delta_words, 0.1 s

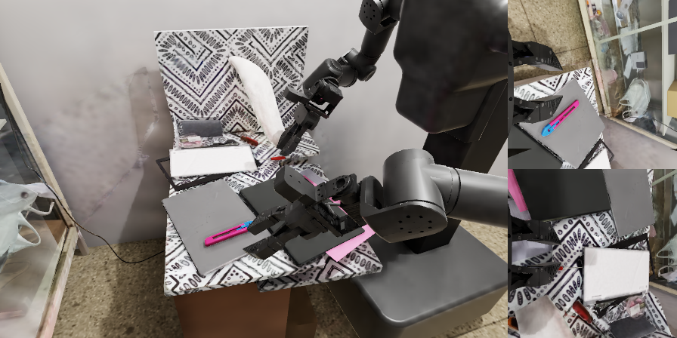R 103 575 932, -50 86 -3, -17 -6 98, 35. L -4 506 446, -69 70 15, 13 -9 99, 50. Camera 708, 0 58 82, 100 0 0

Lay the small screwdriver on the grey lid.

R right 11 up 6 away 38 tipaway 4 cw 1 tipleft 1 open 1 L right 0 tipaway 0 open 1
